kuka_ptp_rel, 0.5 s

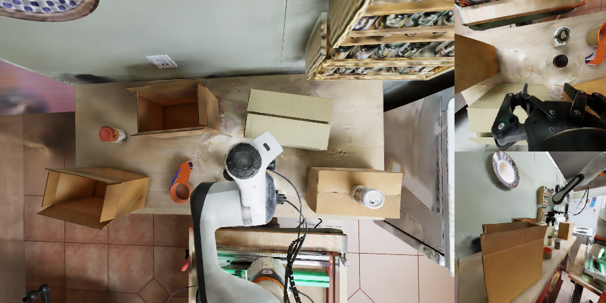R joints 7 -13 -1 -146 1 132 12, 423 48 185, -3 1 -100, 13 99 1, 88. Camera 449 -2 1062, 1 14 -99, 0 -99 -14

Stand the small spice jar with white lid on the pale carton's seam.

PTP_REL {A1 7.59, A2 -6.31, A3 8.53, A4 -12.00, A5 6.18, A6 5.87, A7 10.63}
GRIP(87.6)
